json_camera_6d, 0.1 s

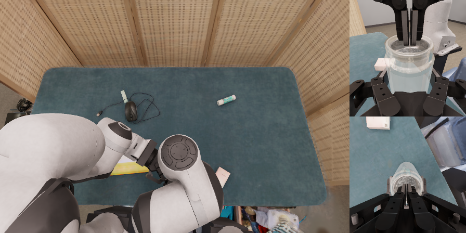R 6 189 651, -1 38 93, -50 80 -33, 2. L 2 216 722, 81 56 15, -50 81 -32, 64. Camera 883, 0 -37 -93
{"right": {"position": [0.006, 0.189, 0.651], "rotation": [0.867, 0.463, -0.183, -0.498, 0.801, -0.332], "gripper": 0.002}, "left": {"position": [0.002, 0.216, 0.722], "rotation": [0.301, -0.189, -0.935, -0.497, 0.806, -0.322], "gripper": 0.064}}

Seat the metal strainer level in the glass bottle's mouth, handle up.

{"right": {"position": [0.006, 0.193, 0.662], "rotation": [0.867, 0.464, -0.181, -0.498, 0.802, -0.329], "gripper": 0.000}, "left": {"position": [0.002, 0.216, 0.722], "rotation": [0.301, -0.189, -0.935, -0.497, 0.806, -0.322], "gripper": 0.024}}
